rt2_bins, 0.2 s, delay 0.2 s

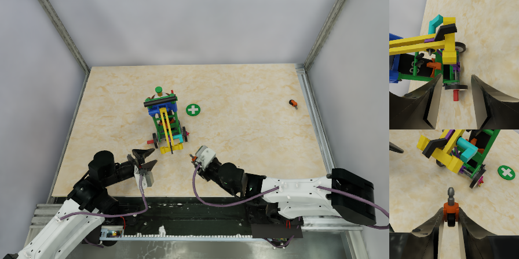R 166 -16 146, 65 73 -21, 76 -63 15, 17. L 178 135 158, 47 -84 -28, -68 -14 -72, 42. Camera -158 -46 946, 49 4 -87, 1 -100 -4

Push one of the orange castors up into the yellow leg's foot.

0 130 135 123 144 136 121 248 128 128 128 129 128 127 133
